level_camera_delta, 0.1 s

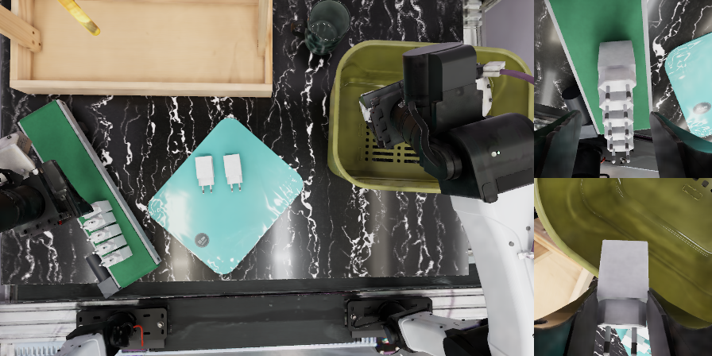R 198 517 125, 13 88 46, 42 37 -83, 36. L -339 585 -55, -1 99 12, 92 -4 40, 56. Camera 741, 4 100 1, 100 -4 0

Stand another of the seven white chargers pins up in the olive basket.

R512524526492517517489
